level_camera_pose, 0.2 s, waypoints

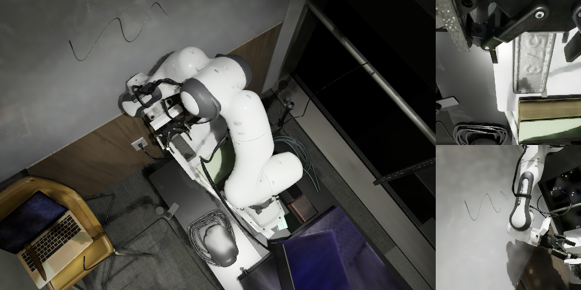R -152 1239 382, 51 56 -65, 78 1 63, 89. Camera 1308, 0 95 30, 100 0 0
R462810346551556435578501563089

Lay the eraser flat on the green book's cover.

R462811346551558436578500563089
